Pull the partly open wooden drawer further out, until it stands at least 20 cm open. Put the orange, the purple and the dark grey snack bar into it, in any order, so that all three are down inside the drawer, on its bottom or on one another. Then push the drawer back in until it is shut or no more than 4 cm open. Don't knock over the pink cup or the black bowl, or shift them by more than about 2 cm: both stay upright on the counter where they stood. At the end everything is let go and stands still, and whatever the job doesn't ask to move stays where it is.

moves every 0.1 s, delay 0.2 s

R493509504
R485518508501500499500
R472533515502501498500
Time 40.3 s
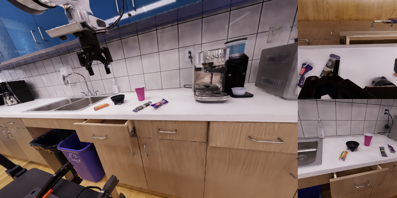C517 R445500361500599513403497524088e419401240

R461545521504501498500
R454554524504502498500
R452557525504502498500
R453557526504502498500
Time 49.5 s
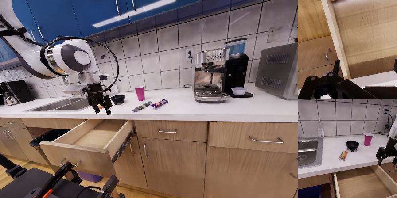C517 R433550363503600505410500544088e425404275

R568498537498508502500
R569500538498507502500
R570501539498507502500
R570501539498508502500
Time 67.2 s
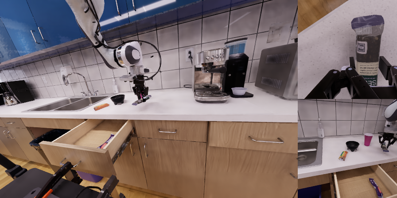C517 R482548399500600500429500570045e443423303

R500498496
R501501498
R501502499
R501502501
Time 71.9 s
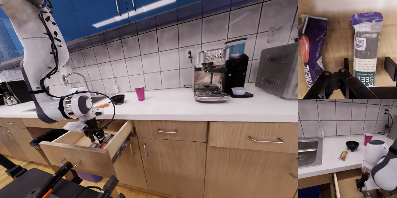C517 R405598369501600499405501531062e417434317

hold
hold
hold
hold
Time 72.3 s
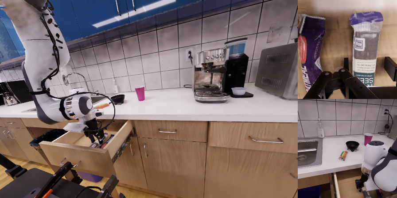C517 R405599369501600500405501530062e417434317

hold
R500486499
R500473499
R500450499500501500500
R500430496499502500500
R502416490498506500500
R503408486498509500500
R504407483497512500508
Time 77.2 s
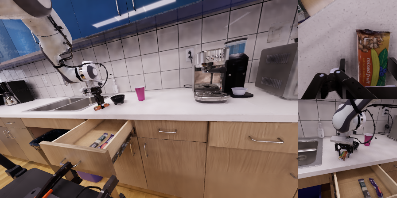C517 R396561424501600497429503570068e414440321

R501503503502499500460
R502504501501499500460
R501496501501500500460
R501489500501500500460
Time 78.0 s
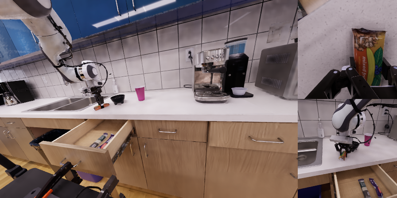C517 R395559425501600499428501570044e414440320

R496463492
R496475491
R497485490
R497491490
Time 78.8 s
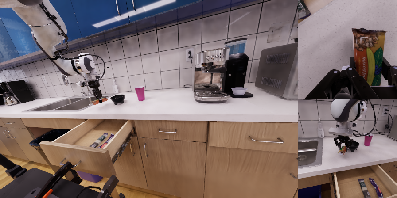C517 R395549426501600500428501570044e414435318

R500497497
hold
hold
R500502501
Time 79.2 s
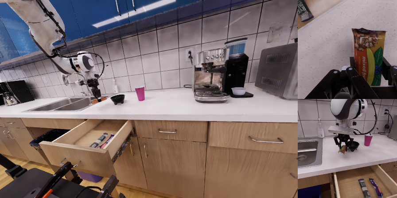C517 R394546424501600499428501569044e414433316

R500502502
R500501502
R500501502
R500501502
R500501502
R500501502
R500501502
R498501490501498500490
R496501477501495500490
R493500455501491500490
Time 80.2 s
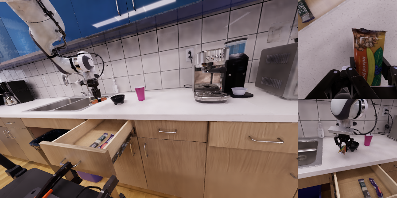C517 R394546424501600499428502570044e414433316

R492498437501488500490
R492494423501485499490
R493492416501484499490
R495491413501483499490
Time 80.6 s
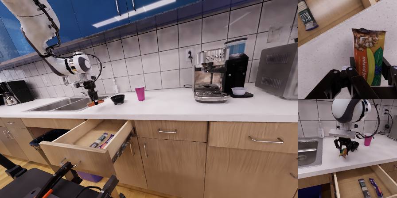C517 R390549414500600498425501566044e414427311

R496492412502482499490
R498500419502482499490
R499508425502482499490
R501526444502484499490
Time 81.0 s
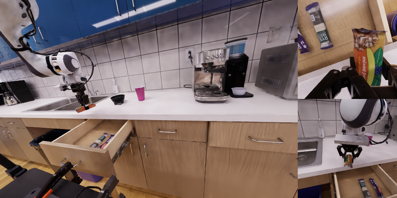C517 R386548391500600498417501555044e414416299

R502541461503484499490
R503555481503485499490
R503565495502486500490
R502571505501487500490
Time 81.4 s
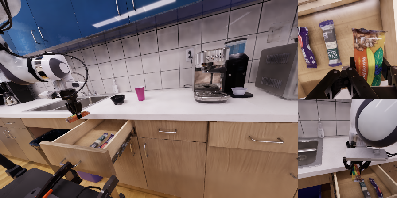C517 R385554375500600498411501546044e414412292

R502575511501487500490
R501575513501489499490
R499574515501492499490
R498563515502494499490
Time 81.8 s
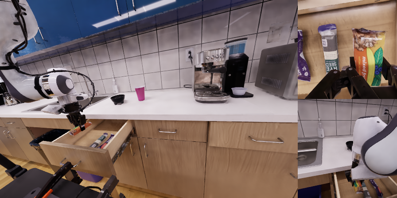C517 R387575370500600498407500536044e413420303

R498552515502494498490
R499539515502495498490
R499529514502495498490
R499519514502496498517
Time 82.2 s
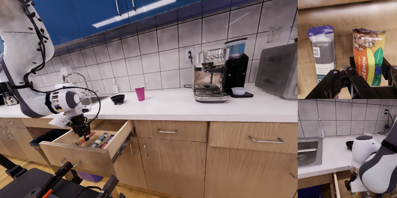C517 R386592370499600498406500534044e411431314

R500513513502496498517
R501508512502496498517
R501506510502496498511
R501505509502496498500
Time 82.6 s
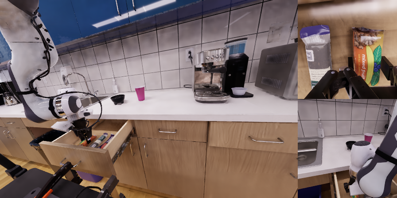C517 R386597371499600498406500534054e410436317

R501505508502496498500
R501505508502496498500
R501505507502497499500
R500505505
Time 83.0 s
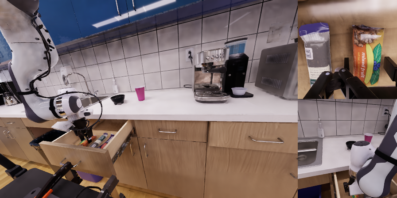C517 R386597372500600498406500533061e409436317

R500503503
R501501502
R501500501
hold
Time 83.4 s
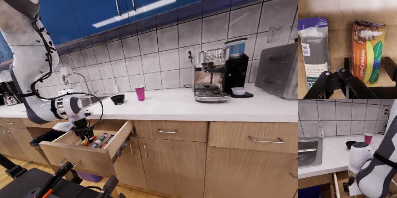C517 R386598374501600500405501531061e408437318

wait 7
R500485499
R500472499
R500448498
R501429494
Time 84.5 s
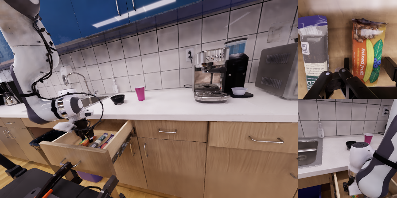C517 R386599374501600500405501531061e408438318

R502417486
R504412479
R505425461497500499500
R505440445497499499500
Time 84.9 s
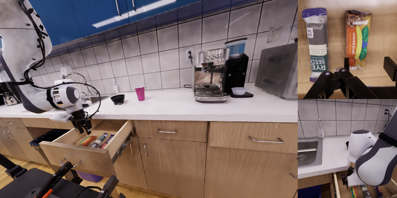C517 R385582378500600503405500530061e411427310

R505463425497498500500
R505479413497498500500
R506488408497498500500
R506491409
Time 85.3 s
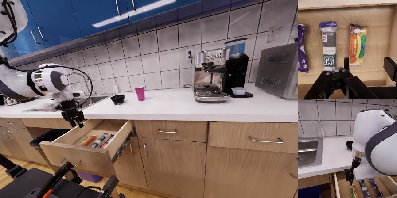C517 R385567369501600502404500529061e413415297

R506493416
R506494422501500500500
R505506442
R504518459
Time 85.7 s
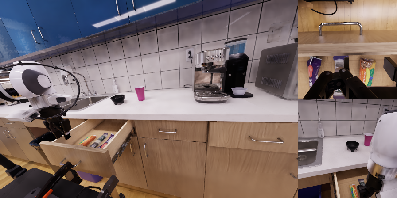C517 R385566344501600499403501525061e413408284

R503532479
R502543492
R501540502
R501534509
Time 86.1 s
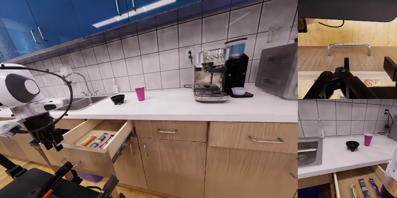C517 R387570330501600501403501523061e412407282

R500522515500502500500
R500513518
R500507517
R501504516
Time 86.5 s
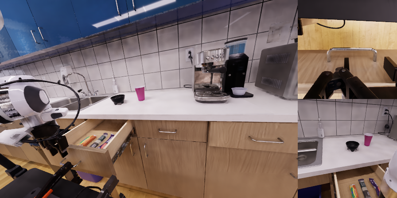C517 R388578331501600500403501524061e409412292

R503502521503502498500
R506502527505502498500
R510502543511502497500
R513501557515502496500
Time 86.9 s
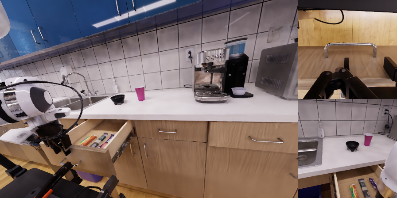C517 R389580335501600502403501524061e408414294

R515501566518502495500
R516501571519502494500
R516501573520502494500
R516502574520502494500
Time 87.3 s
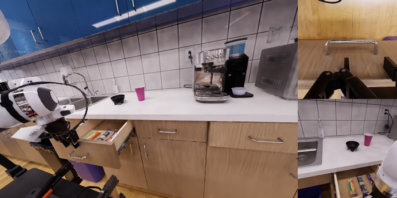C517 R392579346504599515403500524060e400417295

R516502575520502494500
R516503575521502494500
R516502575521501494500
R516501576522500493500
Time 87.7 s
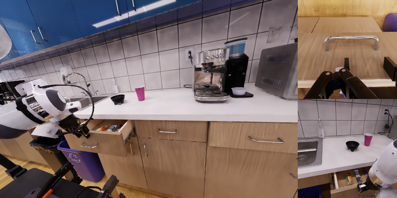C517 R396579361508595529403501524060e388423297

R515501570519500494500
R513501565516499494500
R511500558512499495500
R510500552509499496500
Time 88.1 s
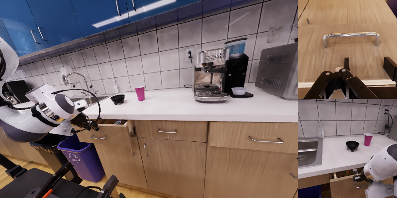C517 R401580380513587547404500526060e376436301

R509499547507500497500
R508499543506500499500
R507499534505500499500
R505499525503500499500
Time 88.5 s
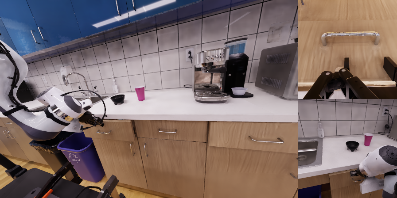C517 R404580392515583554403501526060e373443304

R500494506501500500506
R495488489499500501506
R491475472495500502513
R488462456492500503508
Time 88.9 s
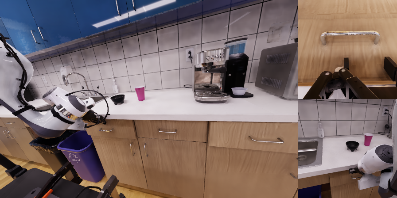C517 R405580397516582556403501525064e374444305

R488445449486501504516
R488433446481501504509
R490434452481501505512
R490439458483500506500
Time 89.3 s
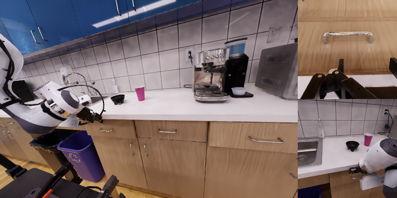C517 R402572390515585551403502525080e378434300

R493460465488500506500
R496478473492500504500
R498492480494500502500
R500500485496500500500
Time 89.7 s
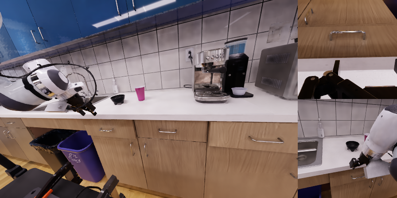C517 R400556383512591540403501526088e394414287

R501501490497500500500
R500501492
R500499494
R499498496
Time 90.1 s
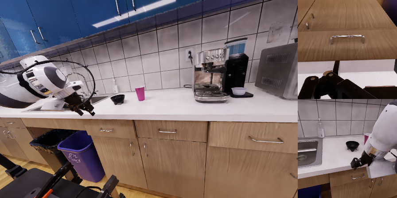C517 R400555379511592538403501526088e398412285

R499497498
R499498499
hold
hold
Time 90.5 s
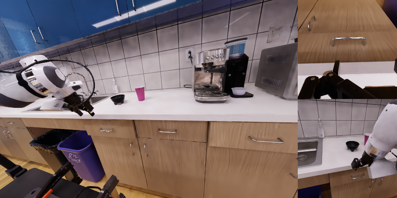C517 R400555378511593536403501526088e398411284

hold
hold
hold
hold
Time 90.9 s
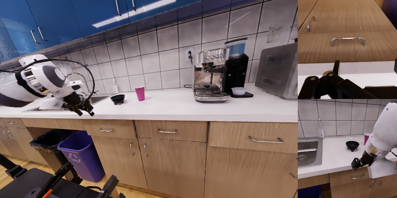C517 R400554378510593536403501526088e399411284

hold
hold
hold
hold
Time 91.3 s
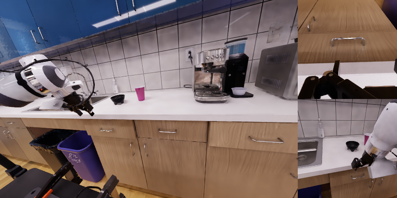C517 R400554378510593536403501526088e399411284

hold
hold
hold
hold
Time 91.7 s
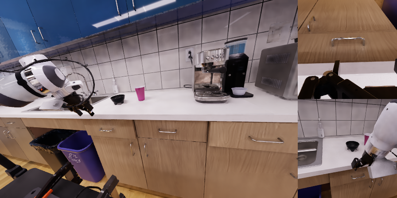C517 R400554378510593536403501526088e399411284

hold
hold
hold
hold
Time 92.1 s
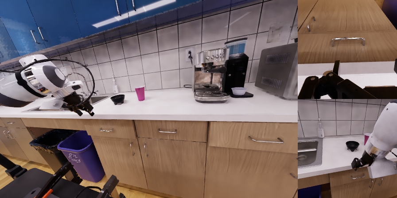C517 R400555378510593536403501526088e399411284

done
